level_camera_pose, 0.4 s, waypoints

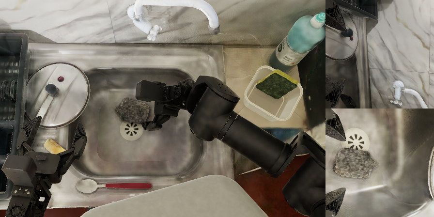R -26 929 305, -53 84 13, 8 -11 99, 92. L -222 723 214, 11 30 95, 99 0 -11, 92. Camera 992, 4 95 31, 100 -4 0
R494732326447584513508489599092 L445681303511530595599500489092

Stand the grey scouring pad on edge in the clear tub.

R490737326444582514513492599092
